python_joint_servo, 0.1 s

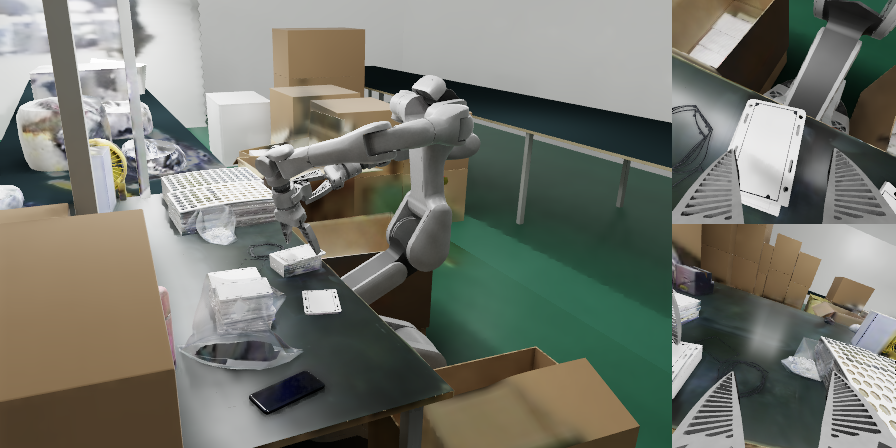R joints -156 7 6 -168 -20 -23 16, 361 -271 185, 93 -3 -36, 9 -94 32, 119. L joints -7 28 108 -74 -24 -21 -78, 443 19 91, -32 -22 -92, -49 87 -3, 119. Camera 955 1751 825, -32 -88 -34, -94 34 0
right.servo_j([-2.722, 0.119, 0.103, -2.929, -0.357, -0.408, 0.275])
right.gripper.move(0.119)
left.servo_j([-0.117, 0.483, 1.878, -1.294, -0.421, -0.359, -1.365])
left.gripper.move(0.119)

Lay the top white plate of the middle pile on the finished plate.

left.servo_j([-0.193, 0.259, 2.026, -1.102, -0.503, -0.549, -1.368])
left.gripper.move(0.120)
